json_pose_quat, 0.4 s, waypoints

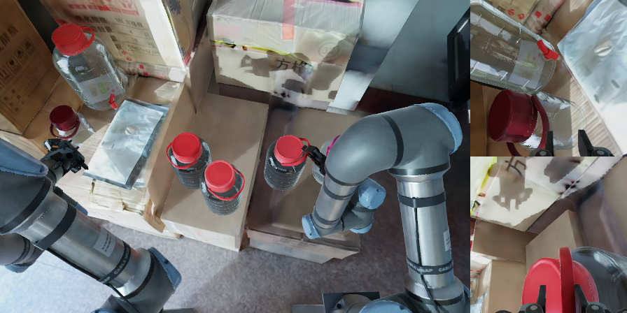R 558 -253 828, 75 42 -52, -26 -53 -80, 29. L 565 570 908, 79 8 -61, -49 -53 -70, 28. Camera 60 6 1832, 43 0 -90, -3 -100 -2
{"right": {"position": [0.558, -0.253, 0.828], "rotation": [0.375, -0.816, 0.305, -0.317], "gripper": 0.029}, "left": {"position": [0.565, 0.570, 0.908], "rotation": [0.244, -0.793, 0.420, -0.368], "gripper": 0.028}}

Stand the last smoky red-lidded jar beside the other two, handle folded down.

{"right": {"position": [0.570, -0.226, 0.849], "rotation": [0.214, -0.913, 0.261, -0.229]}, "left": {"position": [0.565, 0.571, 0.908]}}
